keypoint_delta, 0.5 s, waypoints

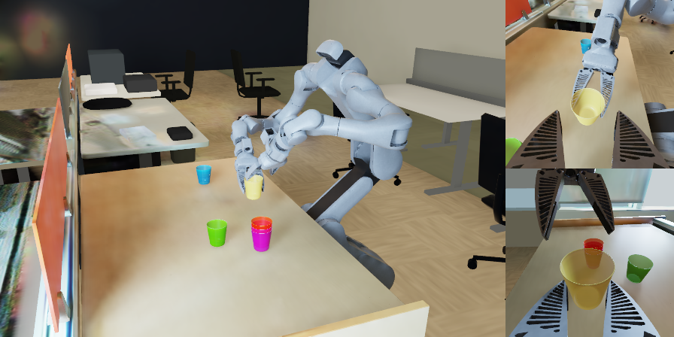R 2 714 1714, 19 50 -85, -98 1 -22, 69. L 27 633 1662, -32 71 63, 88 -2 47, 97. Camera 864, 0 34 94, 100 0 0

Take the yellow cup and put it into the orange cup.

R496496496495500500504499502 L492497506504501501494497500
